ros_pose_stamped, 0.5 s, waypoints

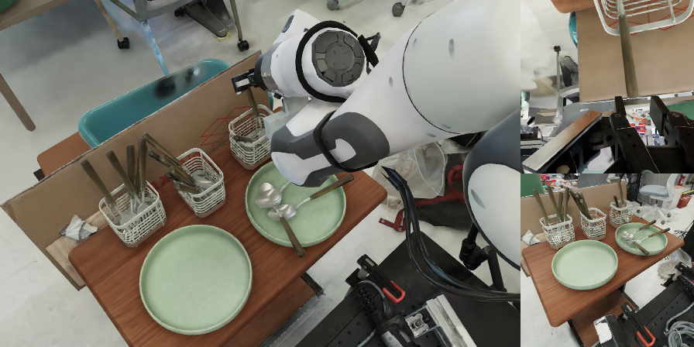R 729 -138 209, 68 -16 -71, 23 97 1, 31. Camera 236 252 822, 42 -35 -84, -64 -77 0
pose: {position: {x: 0.7288, y: -0.1382, z: 0.2091}, orientation: {x: 0.108, y: 0.919, z: -0.041, w: 0.377}}
gripper: {position: 0.0307}

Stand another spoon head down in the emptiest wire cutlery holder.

pose: {position: {x: 0.5520, y: -0.0627, z: 0.2263}, orientation: {x: 0.139, y: 0.962, z: -0.034, w: 0.231}}
gripper: {position: 0.0451}
